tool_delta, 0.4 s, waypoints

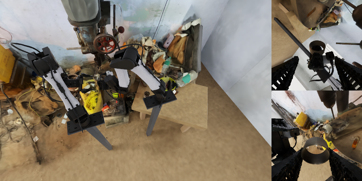R -250 792 575, -73 42 53, 68 54 50, 60. L -315 768 557, 86 40 33, 7 -71 70, 92. Camera 1240, 0 84 54, 100 0 0

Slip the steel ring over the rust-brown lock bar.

R500500500500500500460 L496506560500500504501
